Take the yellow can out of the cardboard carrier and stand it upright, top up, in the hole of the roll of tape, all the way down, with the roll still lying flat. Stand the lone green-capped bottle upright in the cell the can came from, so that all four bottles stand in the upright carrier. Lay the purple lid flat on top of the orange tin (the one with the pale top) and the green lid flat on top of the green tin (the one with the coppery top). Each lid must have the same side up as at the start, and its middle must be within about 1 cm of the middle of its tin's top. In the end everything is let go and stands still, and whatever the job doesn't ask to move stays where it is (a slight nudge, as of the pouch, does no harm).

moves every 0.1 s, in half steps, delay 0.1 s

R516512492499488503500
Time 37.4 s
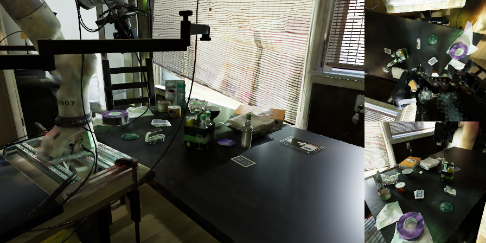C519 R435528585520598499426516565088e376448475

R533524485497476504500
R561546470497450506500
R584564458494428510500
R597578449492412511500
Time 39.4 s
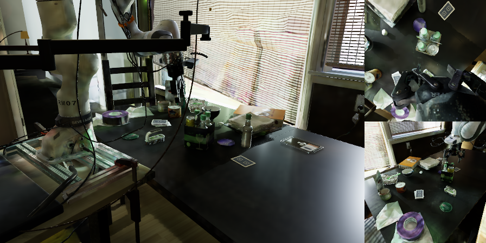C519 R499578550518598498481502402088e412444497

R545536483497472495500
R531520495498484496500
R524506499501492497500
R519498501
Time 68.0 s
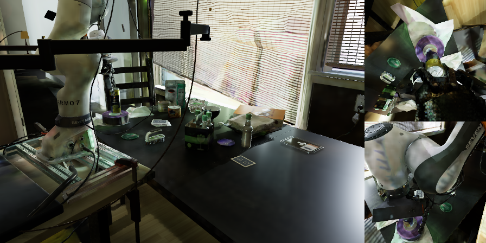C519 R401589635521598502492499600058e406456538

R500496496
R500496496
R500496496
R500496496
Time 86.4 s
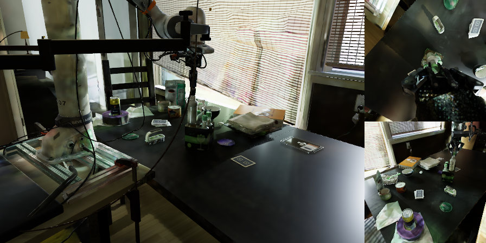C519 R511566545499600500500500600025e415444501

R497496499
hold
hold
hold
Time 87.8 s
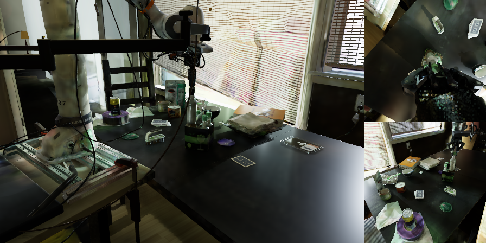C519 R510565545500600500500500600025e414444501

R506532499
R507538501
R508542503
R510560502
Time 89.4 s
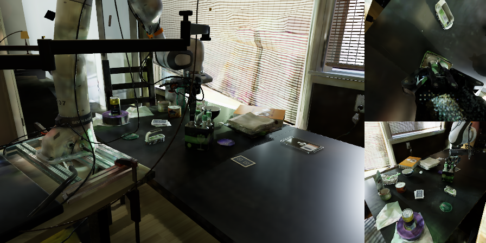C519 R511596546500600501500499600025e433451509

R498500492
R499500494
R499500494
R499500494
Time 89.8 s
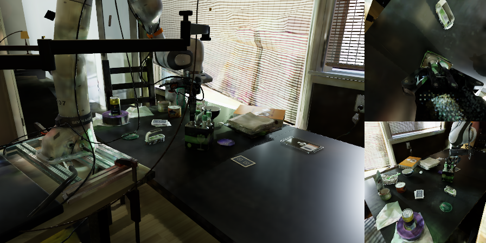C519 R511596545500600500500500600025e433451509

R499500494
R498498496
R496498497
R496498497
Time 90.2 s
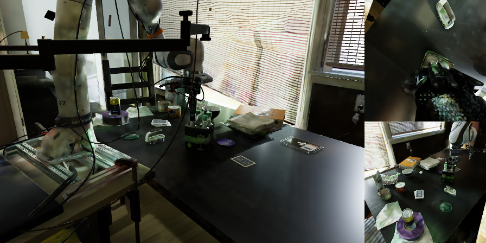C519 R511596545500600500500500600025e433451508

R496498500
R496500500
hold
hold
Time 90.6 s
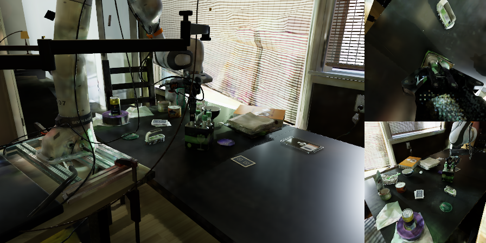C519 R511596544500600500500500600025e433451508

hold
hold
hold
R501498502500500500540
R501498502500500500540
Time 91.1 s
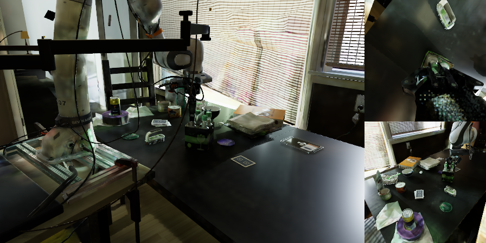C519 R511596545500600500500500600025e432451508

R501498502500500500540
R500498500500500500540
R497480499500500500540
R494464497500500500537
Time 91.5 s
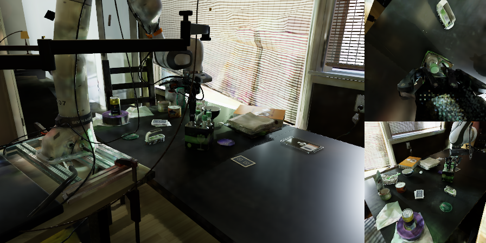C519 R511595545501600500499500600055e432451508

R496432497500490500529
R498404496499480503520
R528396501499450503511
R557398509499424503500
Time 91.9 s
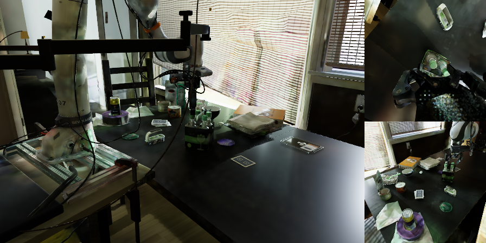C519 R511587545501600500494500600086e427449506

R588434512499406503500
R609470515499398503500
R618512514498394505500
R625542518498392505500
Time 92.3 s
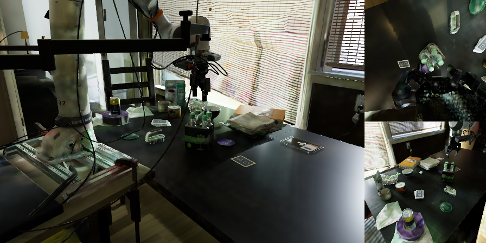C519 R521574546503600500452501588087e426448505

R628560523497392508500
R628564525499392507500
R630564528499392507500
R632560527501390506500
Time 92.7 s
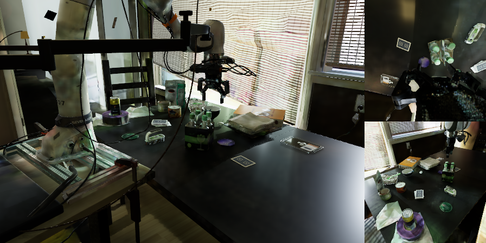C519 R536579547503600499414503552087e438455508

R630564528501390506500
R628568528501392506500
R609588526501392506500
R590606525503392505500
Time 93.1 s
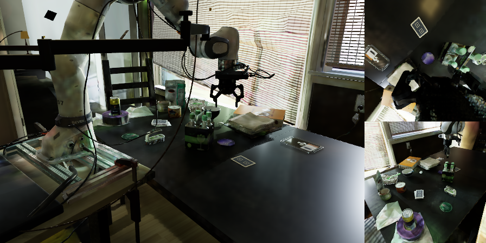C519 R552585549502600498400502499087e452465509

R563624521504392507500
R543632518504392507500
R533630516506402506500
R526624516508412503500
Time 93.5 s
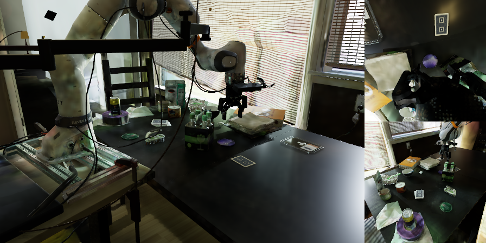C519 R558601550500600496414498448087e463477509

R521600514510438502500
R515578510510462502500
R515548510507480501500
R515526512507488501500
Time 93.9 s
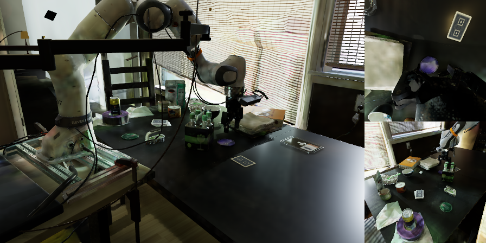C519 R558614550500600497433497425087e468484508

R516516514507492501500
R515512512507494501500
R515514510507496501500
R512516510507496501500
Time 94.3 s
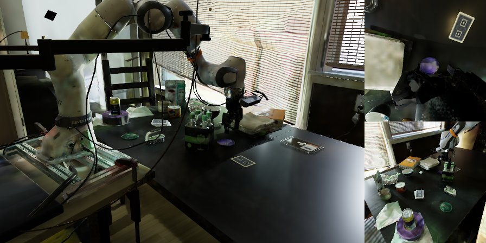C519 R559615550500600497435498424087e469485508

R511516508507496501500
R507514505505498502500
R506510503
R505504504
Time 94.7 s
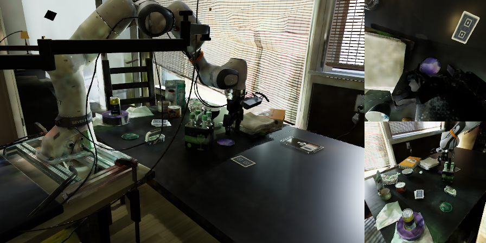C519 R560617551500600499437499423087e470487507

R500498504
R497496504
R496496502
R496496500
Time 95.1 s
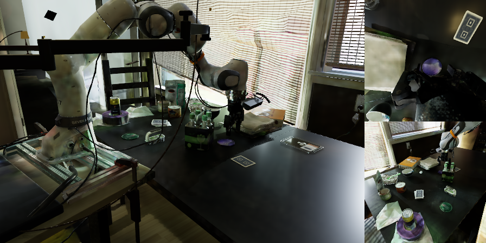C519 R561617551500600500437500422087e471489507

R495498498
R495498498
R495498498
R495498498
R495498498
R497520499
R498542501
R498566501
R501582502
R507578501
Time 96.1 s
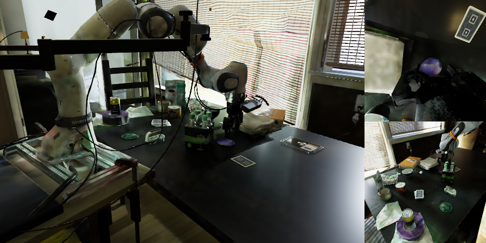C519 R559621552498600501437499423087e471490507

R512566501
R514546501
R512532501
R509520504
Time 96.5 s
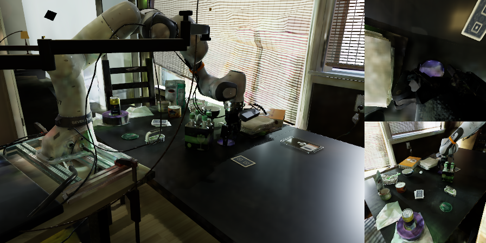C519 R558630552497600501436499423087e473495508

R507516505497500495500
R504514507497500495500
R501514506
R501514502
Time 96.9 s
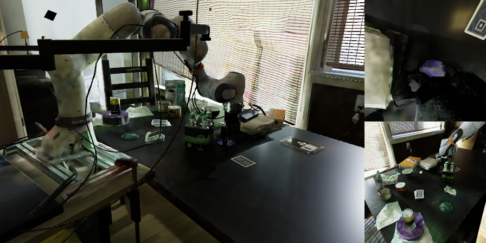C519 R557631553498600502437500422087e474496508

R502512499
R504510495
R503510494
R503510494
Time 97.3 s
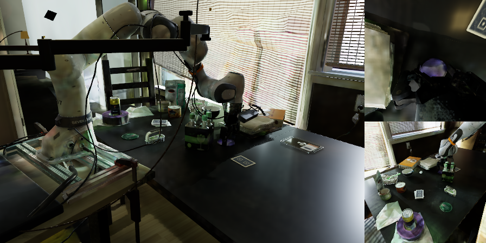C519 R557632554498600502437500422087e474497509

R503508496
R501506497
hold
hold
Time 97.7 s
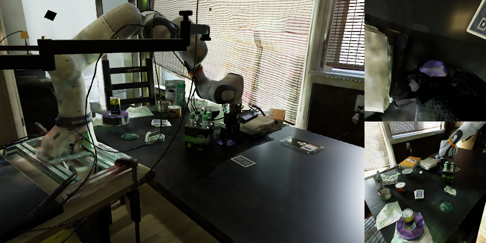C519 R558633553499600500437500423087e474497509

hold
hold
R500498500500500500460
R500498500500500500460
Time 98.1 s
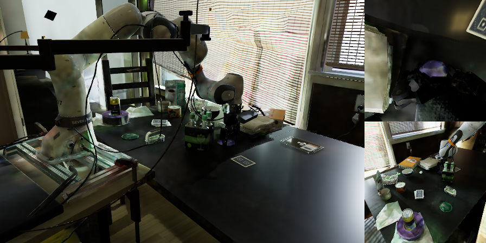C519 R558633553500600500436500423086e474497509

R500498500500500500460
R500500500500500500460
R500500500500500500460
R500500500500500500460
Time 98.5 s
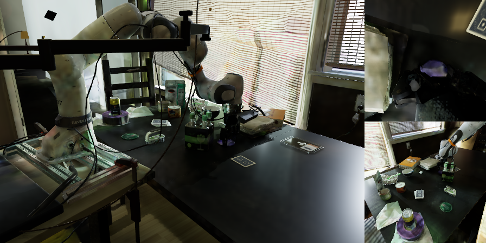C519 R558633553500600500436500423084e474497509

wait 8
R497482499
R495464498
R492428497500502500490
R486396496500504500490
R484356495499510503490
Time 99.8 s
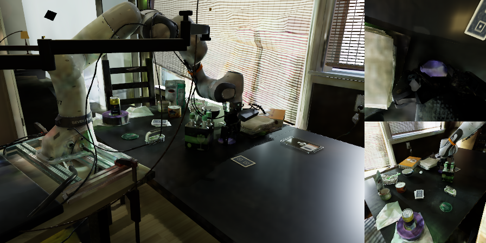C519 R559629553501600500436501423084e473494509

R477328494500514504490
R468326508501514506490
R460336519502514508490
R438378551502514508490
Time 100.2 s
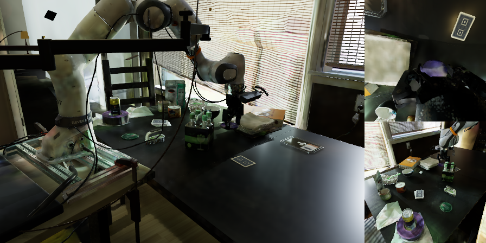C519 R560607554503600499432502427084e467482508

R423416577502514508490
R402458610502516508490
R389482633502516508490
R381496647502518508490
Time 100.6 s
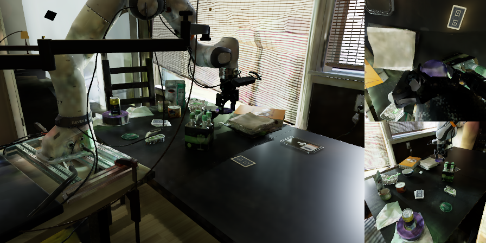C519 R552595566503600500427502432084e460474511

R380498649501518506490
R384496649503518505490
R388496647502518504490
R391494646502520504490
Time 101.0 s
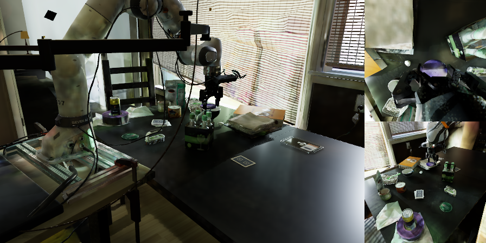C519 R535596590501600499421500438084e456473521

R394498646502520504490
R400500648502520504490
R404502652502520504490
R410506656502520504490
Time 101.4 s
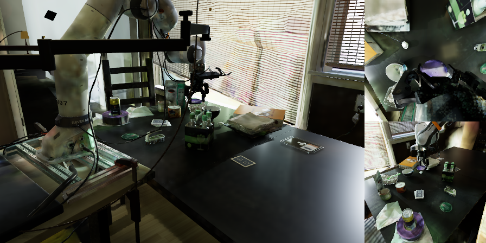C519 R517596612501600500416501446084e451474531

R413510657500518504490
R422512643500518504490
R433512630497516504490
R451510605497514504490
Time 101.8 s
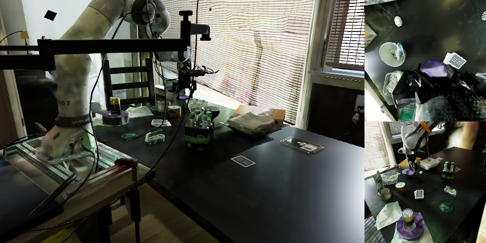C519 R501597635501600501411502454084e447479541

R466508586497510504490
R481506567497508504490
R488506554496508502490
R490508546496506502490
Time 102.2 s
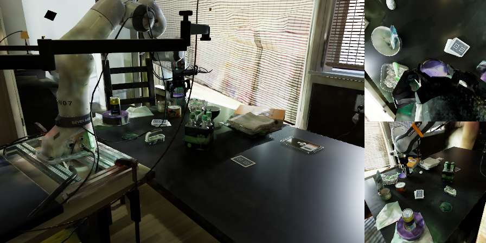C519 R494598647501600501409501458084e445484548

R488510542496506502490
R488518542
R488524542
R489528535
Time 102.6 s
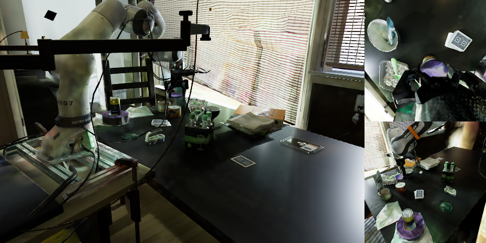C519 R491599653501600501408501460084e443488552

R491530530
R499522519
R504512512
R508502507
